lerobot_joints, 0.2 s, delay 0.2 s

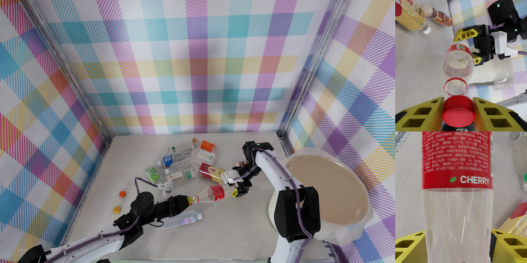R joints 7 107 91 -81 -36 -110, 309 -167 151, -18 58 -79, 92 39 8, 55. L joints -42 70 29 27 23 -65, 233 4 194, 39 -89 -23, -20 -33 92, 29. Camera -63 -51 888, 70 2 -71, 0 -100 -3
{"right_j1.pos": 7.4, "right_j2.pos": 106.8, "right_j3.pos": 90.6, "right_j4.pos": -81.2, "right_j5.pos": -36.3, "right_j6.pos": -109.6, "right_grip.pos": 59, "left_j1.pos": -42.5, "left_j2.pos": 70.0, "left_j3.pos": 28.8, "left_j4.pos": 27.0, "left_j5.pos": 23.1, "left_j6.pos": -65.2, "left_grip.pos": 31}

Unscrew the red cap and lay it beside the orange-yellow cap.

{"right_j1.pos": 7.4, "right_j2.pos": 102.9, "right_j3.pos": 92.3, "right_j4.pos": -82.7, "right_j5.pos": -33.7, "right_j6.pos": -107.2, "right_grip.pos": 14, "left_j1.pos": -41.3, "left_j2.pos": 64.1, "left_j3.pos": 27.0, "left_j4.pos": 21.7, "left_j5.pos": 22.5, "left_j6.pos": -64.3, "left_grip.pos": 0}
